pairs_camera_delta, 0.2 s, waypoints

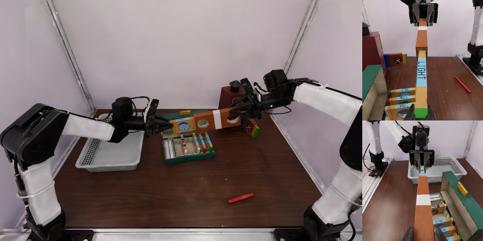R 188 -40 637, -96 22 18, 1 -62 79, 21. L -45 15 681, 100 4 4, 1 63 -78, 12. Camera 659, 0 -77 -63

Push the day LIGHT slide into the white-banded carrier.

R: position x=+0 y=-2 z=-2 rotation rx=+0.4 ry=-1.0 rz=+0.2 grip=-21 | L: position x=+2 y=-3 z=-1 rotation rx=-0.3 ry=+0.3 rz=+0.0 grip=-12
